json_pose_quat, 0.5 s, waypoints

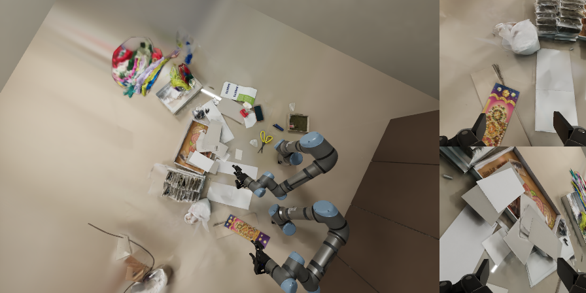R 547 -153 242, 61 -39 -69, 27 -71 65, 88. L 378 364 423, 48 -1 -88, -1 -100 1, 88. Camera 680 -280 1434, 1 -4 -100, -99 -12 0
{"right": {"position": [0.547, -0.153, 0.242], "rotation": [0.293, 0.886, 0.242, 0.267], "gripper": 0.088}, "left": {"position": [0.378, 0.364, 0.423], "rotation": [0.005, 0.969, -0.002, 0.248], "gripper": 0.088}}

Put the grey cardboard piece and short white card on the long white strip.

{"right": {"position": [0.633, -0.038, 0.136], "rotation": [0.444, 0.779, 0.357, 0.262], "gripper": 0.055}}
